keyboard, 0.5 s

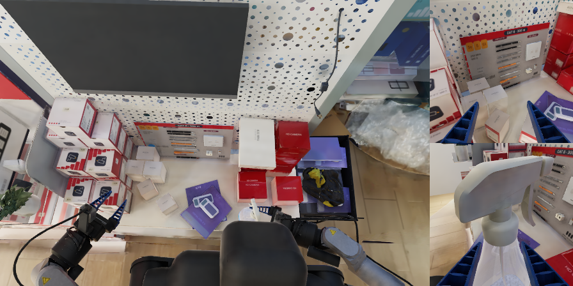R 132 983 141, -90 26 35, 36 1 93, 50. L -336 880 183, 46 26 85, 88 -1 -47, 59. Camera 1200, 0 91 41, 100 0 0

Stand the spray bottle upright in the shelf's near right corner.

R> d56 f4 s1 e3 l1 x41
